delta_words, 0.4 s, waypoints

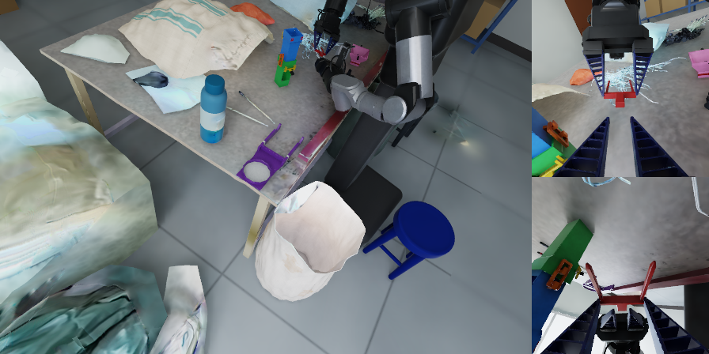R 370 710 1218, -21 76 -62, 95 30 4, 56. L 372 707 1145, -6 14 99, 96 30 2, 28. Camera 868, 14 81 57, 99 -17 0

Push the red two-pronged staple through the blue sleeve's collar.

R right 0 tipaway 0 close 41 L down 5 away 42 ccw 1 close 1
